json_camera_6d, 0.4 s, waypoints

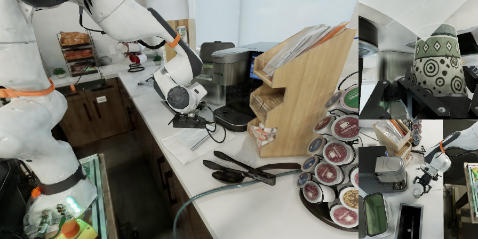R 66 -67 868, 21 -1 98, -98 -3 21, 79. Camera 762, -10 -87 -49
{"arm": {"position": [0.066, -0.067, 0.868], "rotation": [-0.026, 1.000, 0.013, -0.978, -0.028, 0.208], "gripper": 0.079}}

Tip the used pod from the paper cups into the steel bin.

{"arm": {"position": [0.027, -0.181, 0.889], "rotation": [-0.295, 0.955, -0.021, -0.952, -0.292, 0.092], "gripper": 0.079}}
